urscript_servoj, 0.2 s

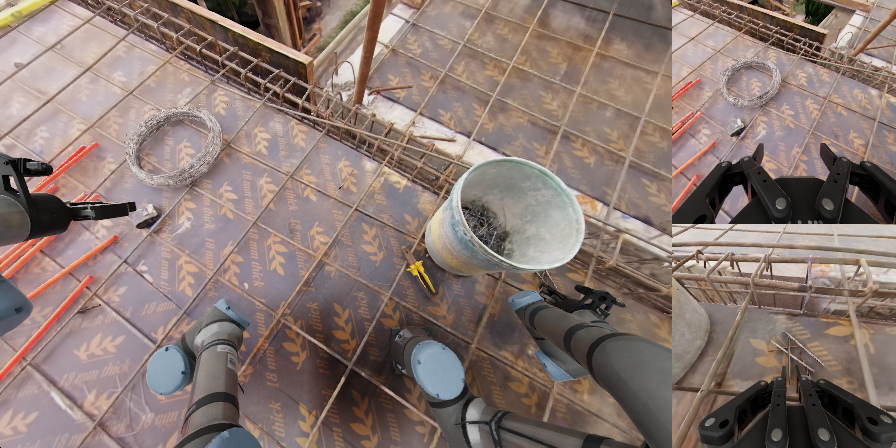R joints -155 -112 -135 6 113 -36, 195 -823 36, 54 -23 -81, -40 -92 -1, 15. L joints -46 -53 -111 -85 70 42, 376 397 426, 48 -1 -88, -3 -100 0, 87. Camera 178 -109 886, 30 2 -95, -1 -100 -3
servoj([-2.6979, -1.9621, -2.3628, 0.1055, 1.9658, -0.6201]) # right
rq_move(211) # right
servoj([-0.7949, -0.9280, -1.9367, -1.4877, 1.2188, 0.7414]) # left
rq_move(2) # left

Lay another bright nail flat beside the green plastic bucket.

servoj([-2.6896, -1.9865, -2.3567, 0.1284, 1.9628, -0.6125]) # right
rq_move(0) # left
